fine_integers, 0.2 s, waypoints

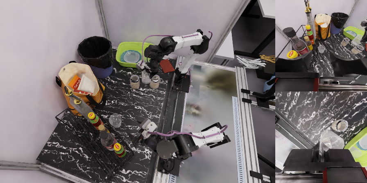R 225 -120 222, 32 41 -85, 73 -68 -6, 6. L 213 281 344, 91 -41 -9, -41 -91 1, 69. Camera 142 451 972, 15 -49 -86, -96 -28 0
22458,-11990,22210,-25728,-10895,-6808,558,21333,28085,34364,20838,-4413,18927,6901

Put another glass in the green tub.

22385,-11996,22148,-25830,-10964,-6757,0,21336,28092,34363,20884,-4382,18849,6976
